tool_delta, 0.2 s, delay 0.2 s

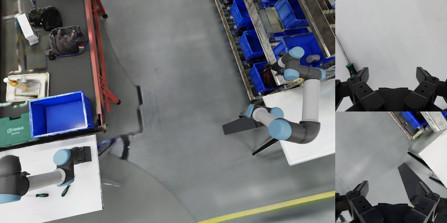R 804 1218 578, 2 100 0, 87 -2 -49, 85. L -1176 1485 -262, 1 100 -1, 28 0 96, 85. Camera 1650, 0 98 21, 100 0 0

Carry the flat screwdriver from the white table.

R500500500 L414385564500501469500
